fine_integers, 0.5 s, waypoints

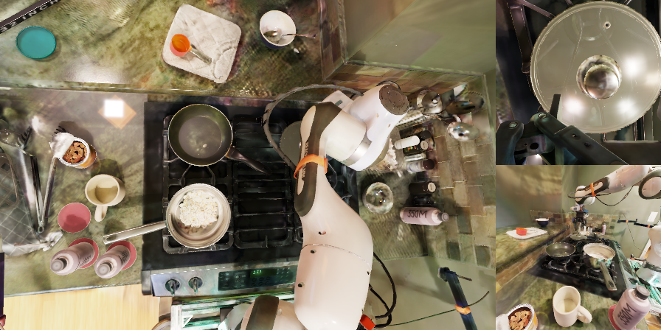R 635 -198 165, 0 -8 -100, -99 12 -1, 90. Camera 444 216 929, 13 -23 -96, -1 -97 23
63549,-19798,16496,20426,-23133,907,8962

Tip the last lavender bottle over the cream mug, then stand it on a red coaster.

56404,-37429,13759,15547,-22215,1794,9000
